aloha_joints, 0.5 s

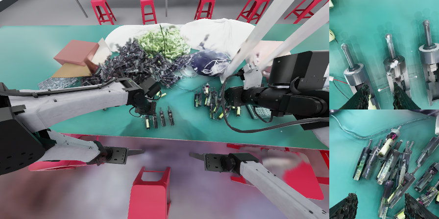R joints 5 60 57 -48 -5 -6, 284 -268 216, 61 14 -78, 23 -97 1, 46. L joints -41 98 64 -50 0 -39, 238 101 63, 7 -7 -100, -5 -100 6, 25. Camera 48 -14 563, 39 5 -92, 6 -100 -3
[-0.716, 1.709, 1.114, -0.874, -0.005, -0.682, 0.27, 0.095, 1.047, 0.992, -0.843, -0.081, -0.112, 0.49]

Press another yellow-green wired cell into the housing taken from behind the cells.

[-0.649, 1.954, 1.431, -0.968, -0.004, -0.145, 0.27, 0.095, 1.047, 0.992, -0.843, -0.081, -0.112, 0.49]
